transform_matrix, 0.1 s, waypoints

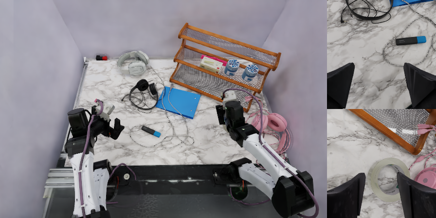R 280 -292 119, 82 -17 -55, 3 -94 34, 53. L 207 257 181, 72 -49 -49, -54 -84 4, 87. Camera -167 45 956, 49 -1 -87, -1 -100 1
right matrix: 0.577 0.028 0.816 0.280 0.290 -0.941 -0.173 -0.292 0.763 0.337 -0.552 0.119; gripper: 0.053
left matrix: 0.433 -0.536 0.725 0.207 -0.229 -0.843 -0.486 0.257 0.872 0.045 -0.488 0.181; gripper: 0.087

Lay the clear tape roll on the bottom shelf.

right matrix: 0.608 0.117 0.785 0.267 0.357 -0.924 -0.138 -0.285 0.709 0.364 -0.603 0.108
left matrix: 0.421 -0.544 0.726 0.207 -0.230 -0.838 -0.495 0.256 0.877 0.041 -0.478 0.180
